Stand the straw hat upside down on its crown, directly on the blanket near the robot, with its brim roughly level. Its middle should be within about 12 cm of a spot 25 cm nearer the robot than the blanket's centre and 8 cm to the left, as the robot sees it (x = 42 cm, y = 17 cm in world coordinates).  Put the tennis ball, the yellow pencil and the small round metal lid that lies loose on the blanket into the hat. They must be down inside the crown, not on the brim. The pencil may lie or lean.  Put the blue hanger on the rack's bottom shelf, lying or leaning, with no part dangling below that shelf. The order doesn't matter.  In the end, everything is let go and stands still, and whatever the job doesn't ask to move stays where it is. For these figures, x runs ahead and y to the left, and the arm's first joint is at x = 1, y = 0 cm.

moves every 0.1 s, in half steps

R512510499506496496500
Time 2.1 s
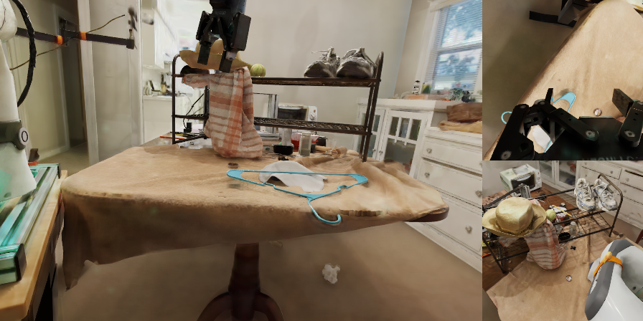C513 R482489394478597510442479578085e384388367

R521518497510492493500
R545538494520484485493
R561552492529478480493
R570562490534474478490
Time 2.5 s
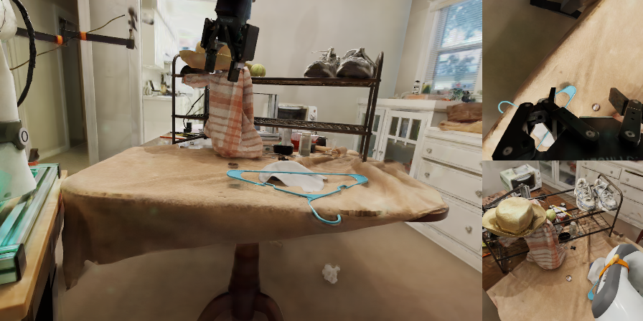C513 R488494393484597517434476572077e387388368

R575566490535472476500
R579566490536472474491
R581566491536470474500
R581566491534470474492
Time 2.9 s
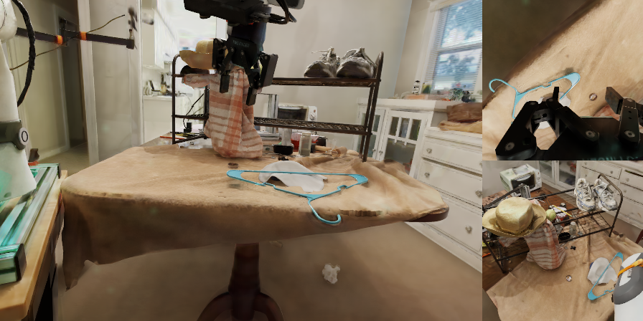C513 R497503392491594534422472557068e396389370

R586564489532470473500
R592562487532470473492
R597562485533470471500
R598562483532470473492
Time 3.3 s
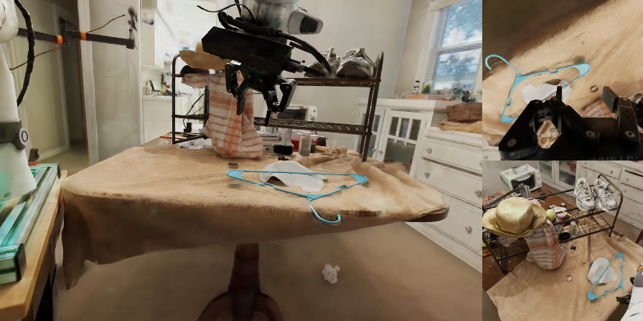C513 R508513391497587549412475540060e409393374

R593564483534470474495
R594562486534468474492
R595562488534468474500
R595562488537468473493
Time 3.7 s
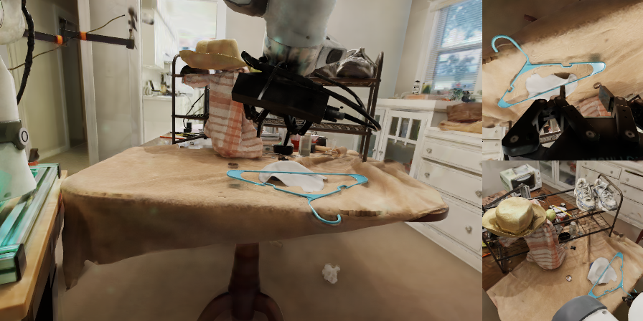C513 R518522389500578563405481524051e425401376

R596562491537468473500
R596564491537468473492
R596564491538468473495
R594558492537470473492
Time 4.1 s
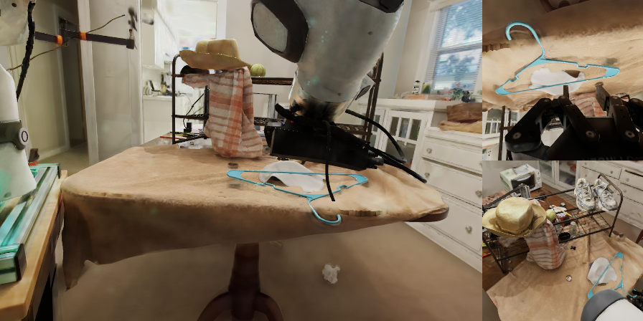C513 R529531387498566575401490507042e441415372

R587552493533474475500
R576542493530478478500
R558524498521484483500
R551516499519486487500
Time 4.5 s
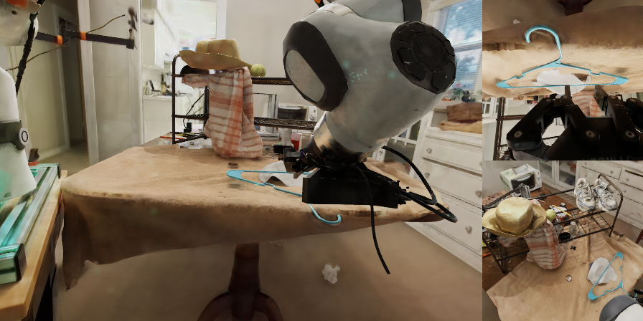C513 R536539386495557582400497496038e451429367

R545508498517488486500
R542506499517488488500
R538506498517490488500
R535506496514492489495
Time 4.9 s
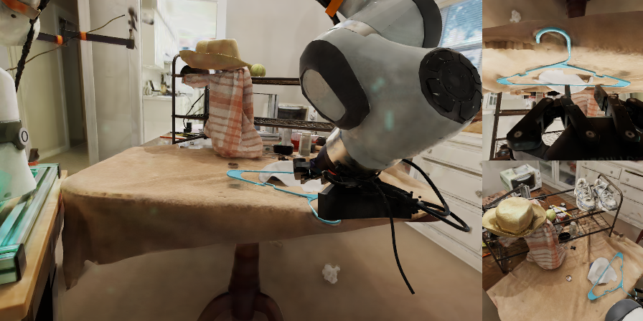C513 R540541386493553584400501491038e454436364

R532506497514492489500
R532504497514492489500
R531504499516492490500
R525500498512494492500
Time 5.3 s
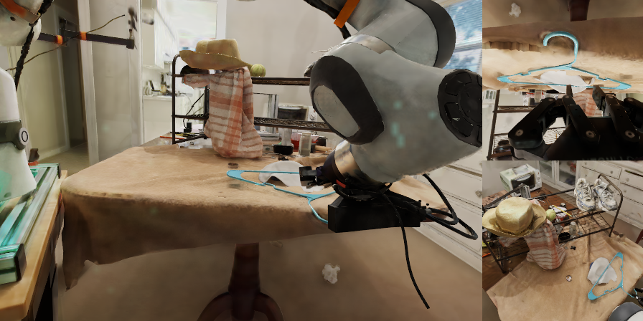C513 R542543386492550586401504488033e456441362

R521498498510496493500
R516494498507498494500
R515488500507498494500
R513486499507498494500
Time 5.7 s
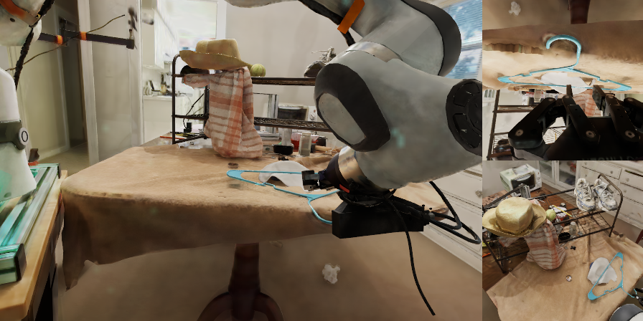C513 R543544385492549587401505487033e456444361

R513488499507500494500
R510492498506500496500
R505496498
hold
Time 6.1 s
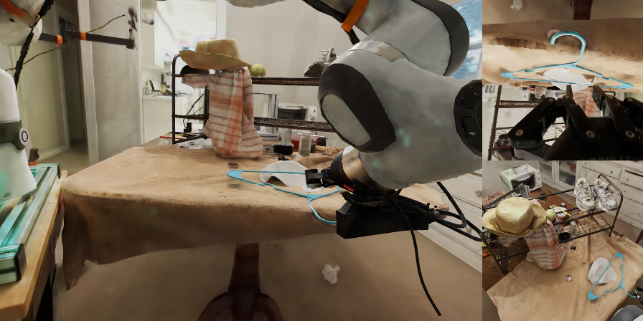C513 R545542385492547588401507487033e457445360

hold
hold
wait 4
R499510502
R498520504
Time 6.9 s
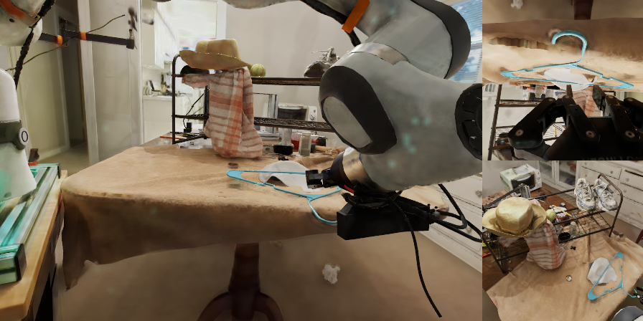C513 R545543385492547588401508487033e457446359

R499540508
R499558513
R502550510
R505554509
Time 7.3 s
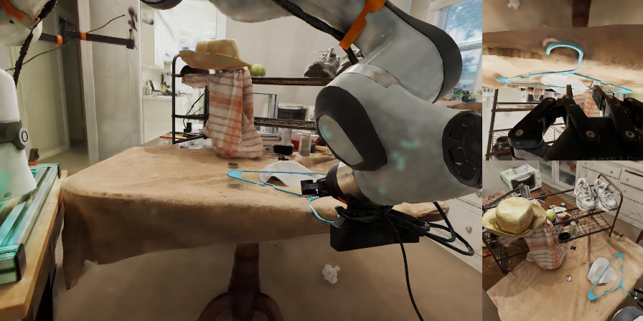C513 R543548387491546589401507487033e458449359

R508550506
R511546505
R512536503
R510532502496502498495
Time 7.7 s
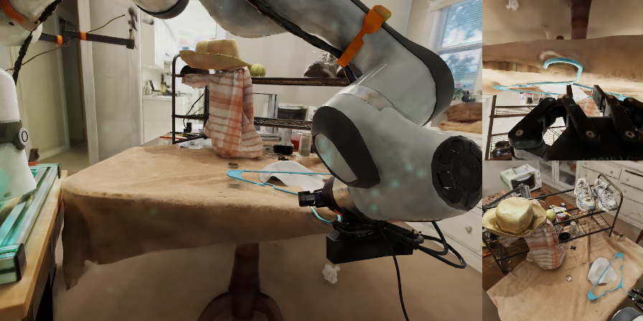C513 R543554388491546589401506486033e459452359

R511528500496502498495
R511528500496502498495
R511528500
R511524500
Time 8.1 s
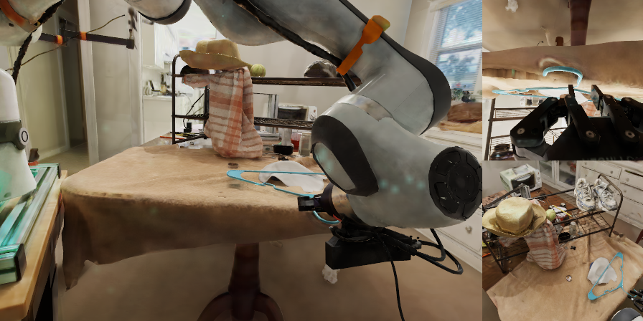C513 R543557389490546588401506486028e459455360

R511524500
R511524500
R509522500
R510518498
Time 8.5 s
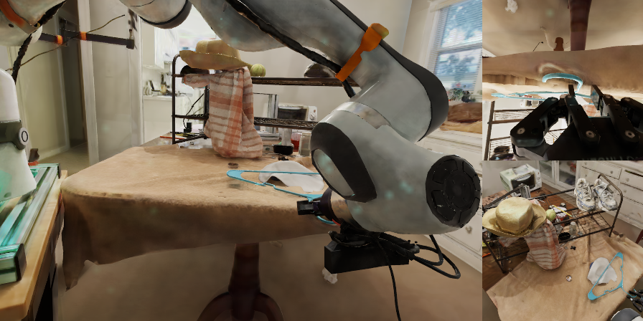C513 R543559389490546588401506486027e459456360

R510514498
R510510498
R510510498
R510510498
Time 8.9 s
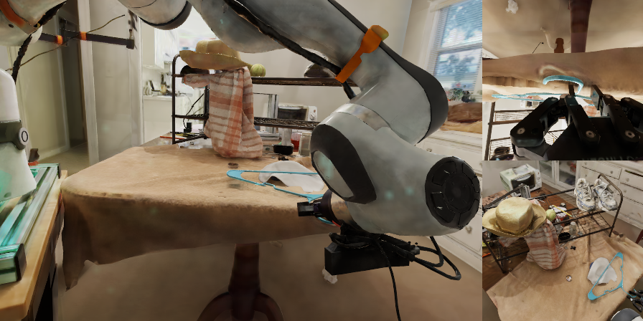C513 R543559389491546588401506486027e459457360

R507508499496502498472
R504506500498502499472
R502504501498502499475
R499502502500500500484
